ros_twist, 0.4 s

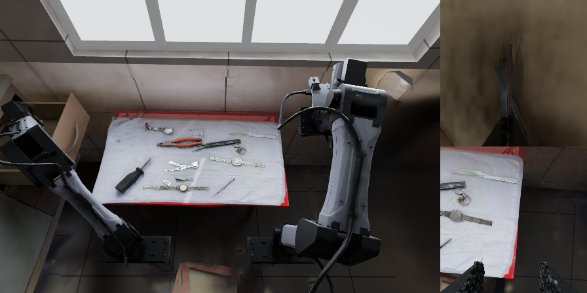R 272 -270 314, 44 2 -90, 3 -100 0, 43. L 345 697 47, 1 64 -77, 22 -75 -62, 4. Camera -117 -25 856, 51 -1 -86, 0 -100 1

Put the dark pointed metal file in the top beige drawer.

right_twist: {linear: {x: 0.000, y: 0.000, z: 0.000}, angular: {x: 0.00, y: 0.00, z: 0.00}}
right_gripper: {position: 0.044}
left_twist: {linear: {x: 0.001, y: 0.005, z: -0.009}, angular: {x: 0.00, y: 0.00, z: 0.00}}
left_gripper: {position: 0.000}
